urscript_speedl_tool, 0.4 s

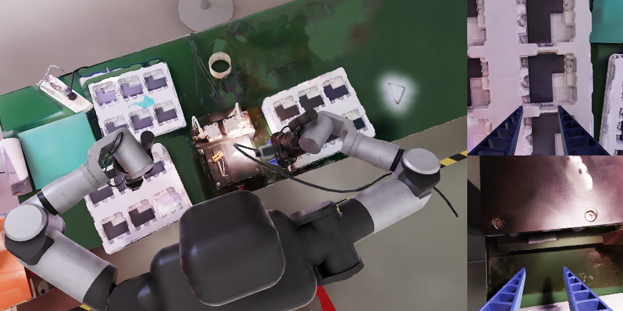R 125 1101 169, -46 88 -14, -27 1 96, 45. L -349 1026 85, -34 92 -16, -41 1 91, 44. Camera 1176, 0 99 15, 100 0 0

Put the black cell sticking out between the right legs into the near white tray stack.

speedl(in_tool([0.000, 0.000, 0.000, 0.00, 0.00, 0.00]), a=5) # right
rq_move(144) # right
speedl(in_tool([0.019, 0.002, -0.035, -0.05, 0.00, 0.09]), a=5) # left
rq_move(148) # left
